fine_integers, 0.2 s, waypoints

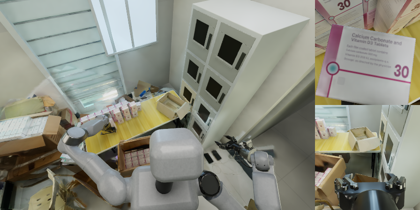R 300 -445 264, 74 32 -60, 40 -92 0, 88. L 558 414 21, 20 -2 -98, -7 -100 1, 41. Camera -119 21 1212, 63 -3 -77, -8 -100 -2
29967,-44451,26352,-26038,-5417,-13075,8779,55843,41392,2113,31116,-1061,3159,4089

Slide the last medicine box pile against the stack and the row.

29967,-44451,26352,-26038,-5417,-13075,8780,58117,41208,2253,31354,1677,3295,3982
